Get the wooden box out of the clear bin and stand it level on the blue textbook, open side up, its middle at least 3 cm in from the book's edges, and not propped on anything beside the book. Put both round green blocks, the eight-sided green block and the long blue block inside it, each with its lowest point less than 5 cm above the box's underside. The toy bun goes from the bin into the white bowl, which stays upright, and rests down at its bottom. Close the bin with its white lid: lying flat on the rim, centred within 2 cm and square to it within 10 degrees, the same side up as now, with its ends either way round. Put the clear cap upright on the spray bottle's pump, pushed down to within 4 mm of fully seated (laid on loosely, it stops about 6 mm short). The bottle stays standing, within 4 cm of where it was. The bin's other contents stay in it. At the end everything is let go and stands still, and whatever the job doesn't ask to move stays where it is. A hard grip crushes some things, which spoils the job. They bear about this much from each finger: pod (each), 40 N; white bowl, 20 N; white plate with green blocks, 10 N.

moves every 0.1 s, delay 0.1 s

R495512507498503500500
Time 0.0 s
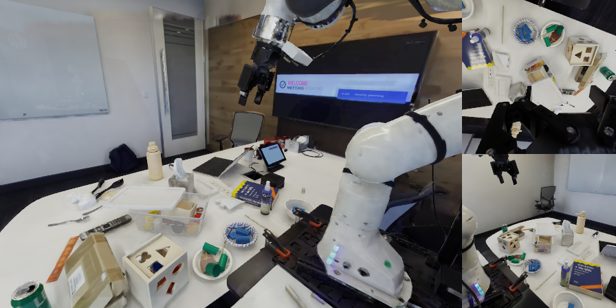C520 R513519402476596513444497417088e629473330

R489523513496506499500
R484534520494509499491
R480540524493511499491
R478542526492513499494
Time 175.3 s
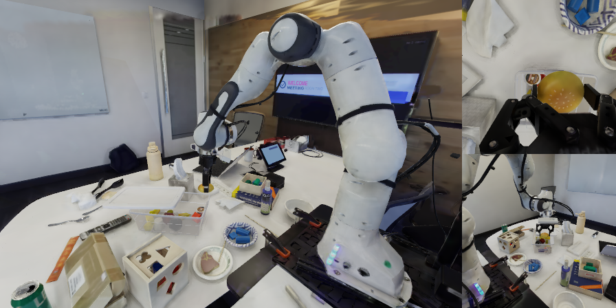C520 R479617453500600497501497400072e547474399

R542476499500495500490
R543475499500495500490
R544475499500494500490
R548473500500493501490
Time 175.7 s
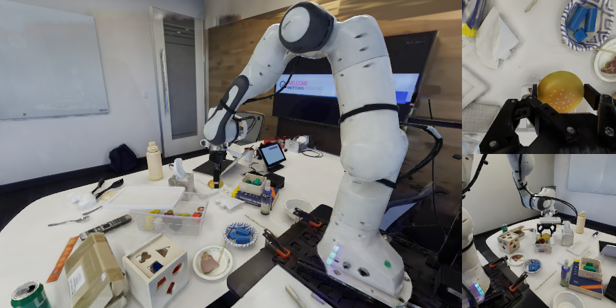C520 R490613455501600497503497400072e553469397

R541476499500494501490
R542476499500494501490
R544475498500495501490
R547474499500494500490
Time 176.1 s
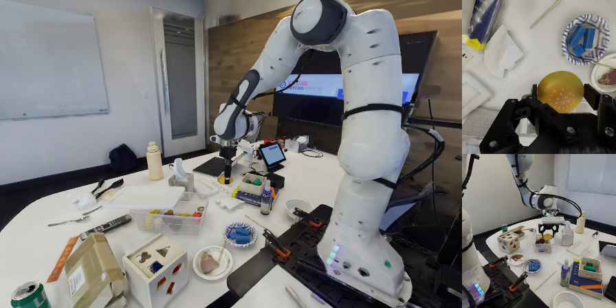C520 R501608457500600498506498400072e560464394

R540477498500495500490
R542478498500495500490
R544479497500494500490
R550479498499494500490
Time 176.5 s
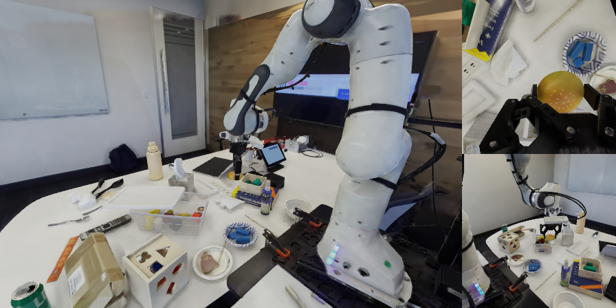C520 R514604460500600499508499400072e567461391

R542481497499494500490
R544482498499494500490
R545484498500494500490
R549485498500494500490
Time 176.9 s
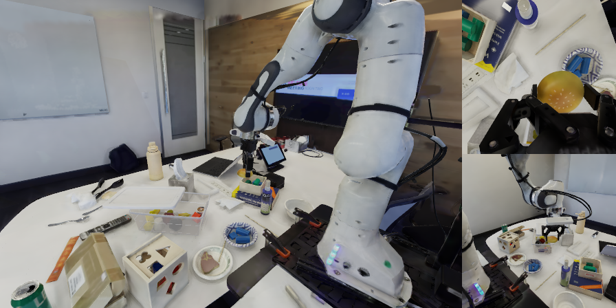C520 R524601462500600499510499401072e571459388

R541486497500494500490
R542488498500494500490
R544491499500494500490
R549493501500493500490
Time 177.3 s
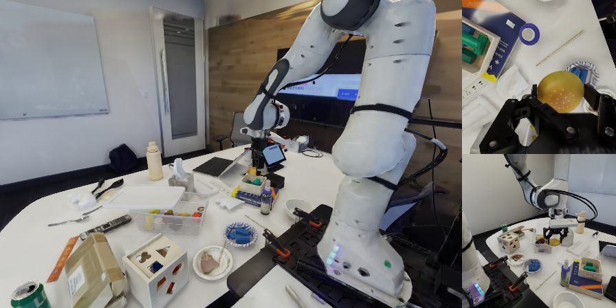C520 R535600463500600499512499401072e576457386

R541494500500494500490
R541496501501494500490
R542499501501494500490
R546502502501493500490
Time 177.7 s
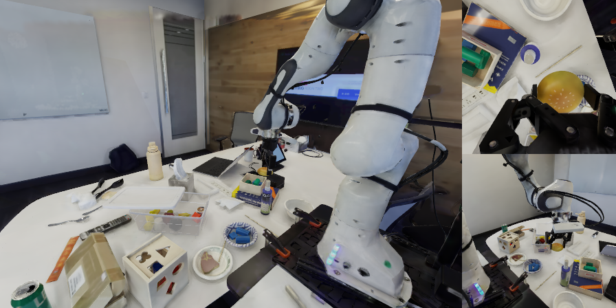C520 R549601465500600498515498401072e579457386

R538501502501494500490
R539505502502494500490
R538509503502493500490
R543514504501493500490
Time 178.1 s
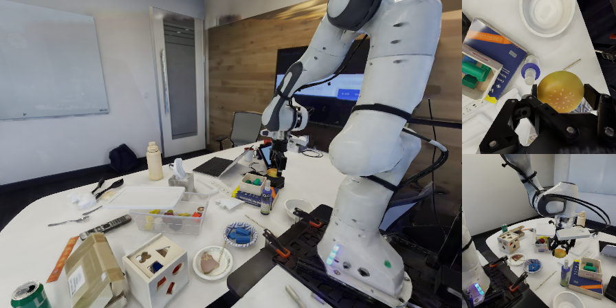C520 R560603467500600498518499402072e581457387

R535513503501494500490
R534517504501494500490
R533521505501494500490
R536526506500494500490
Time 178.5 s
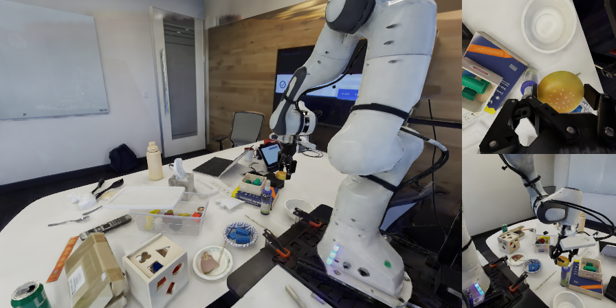C520 R569607468500600499520499402072e581458390

R530522504500495500490
R530525505500495500490
R529527507501495501490
R532531509501495501490
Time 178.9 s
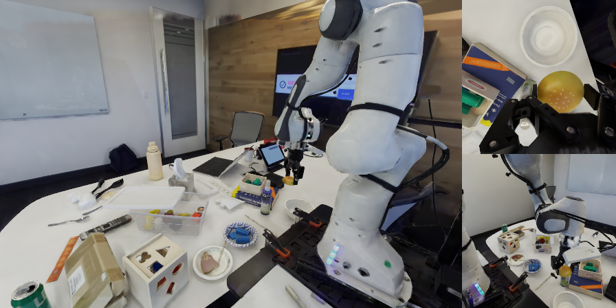C520 R579615468500600499522499403072e581461397

R525526508500495501490
R523527509500495500490
R518526510500495501490
R515526510500495501490
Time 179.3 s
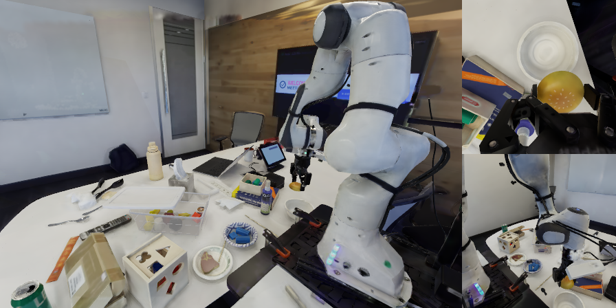C520 R588623469501600500524499403072e581464404

R514524509500496501490
R512521509500496501490
R506514508500496501490
R503511508500496501490
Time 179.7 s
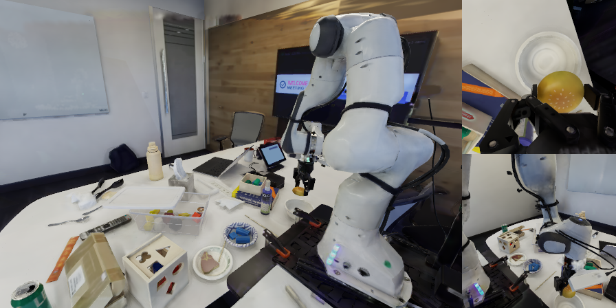C520 R593629470501600499525499403072e582468410

R501509508501496502490
R501508507501497502490
R502509506501497502490
R503509506500497502490
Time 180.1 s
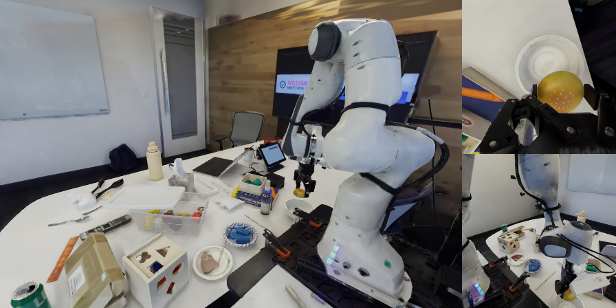C520 R594632471501600499525499403072e583470413

R503509506500496502490
R502507506500497502490
R500505506501497501490
R498503506501497501490
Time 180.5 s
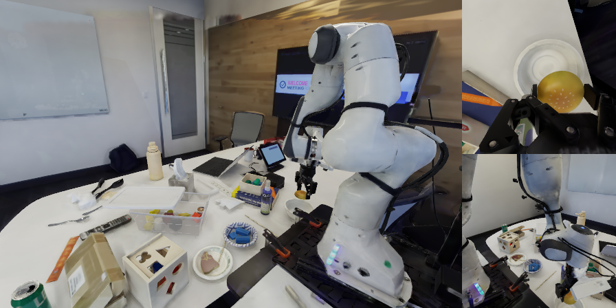C520 R596634471501600499525499403072e584472415

R496501505501497502490
R496500505501497502490
R496500505501497502490
R497499504
